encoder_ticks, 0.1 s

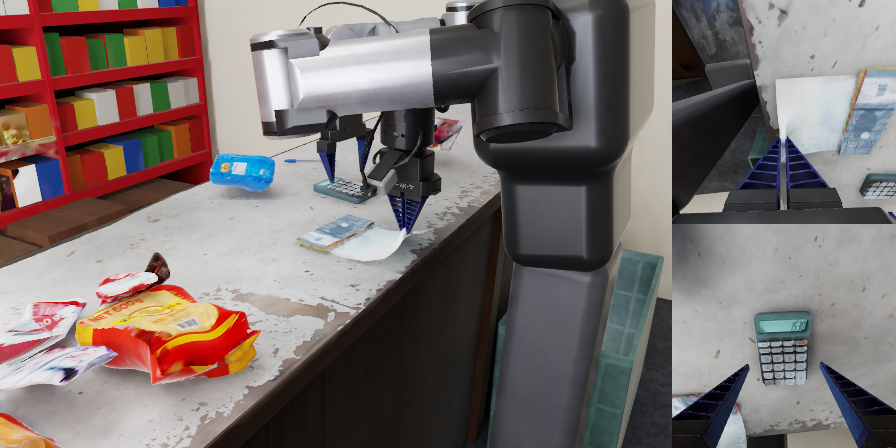R joints -84 -46 66 -65 -87 89 -44, 458 -190 48, 0 0 -100, -15 -99 0, 103. L joints -82 42 -71 -131 80 88 -102, 207 32 51, -1 0 -100, 99 -10 -1, 8. Camera -203 936 470, 48 -79 -39, -85 -52 1
1091,1527,2798,1311,1053,3058,1550,103,1110,2527,1237,559,2958,3049,884,8

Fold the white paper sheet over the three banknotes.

1091,1527,2798,1311,1053,3058,1550,103,1079,2540,1277,596,3010,3062,922,0
